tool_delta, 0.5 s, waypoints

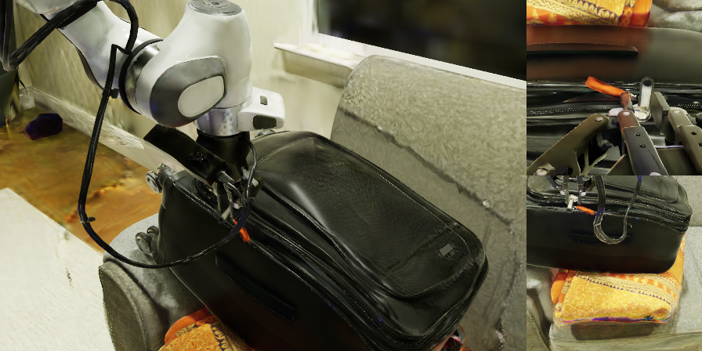R -53 493 802, 3 98 20, -72 -11 68, 24. Camera 907, 0 48 88, 100 0 0

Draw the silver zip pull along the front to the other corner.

R497423501485501499476
